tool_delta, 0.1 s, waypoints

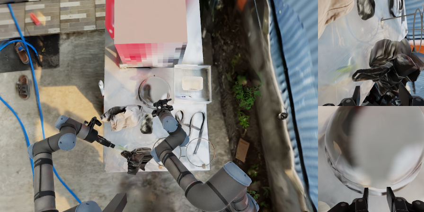R 12 1438 232, -16 89 43, 94 0 34, 32. L -273 1330 -2, 70 62 -37, 55 -79 -28, 62. Camera 1468, 0 99 17, 100 0 0

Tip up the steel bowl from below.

R540511522507500487500 L541539454500500501491
